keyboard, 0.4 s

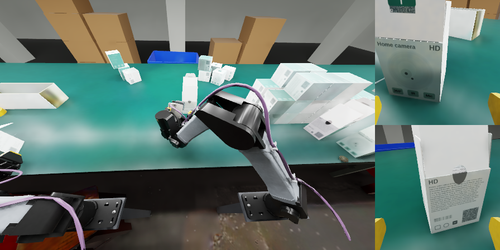R -26 392 438, 29 7 95, 96 3 -29, 92. L -730 401 147, -62 9 78, 78 -4 62, 92. Camera 466, 2 76 65, 100 -2 0

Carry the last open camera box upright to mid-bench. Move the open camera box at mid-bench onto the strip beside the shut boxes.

R> f1
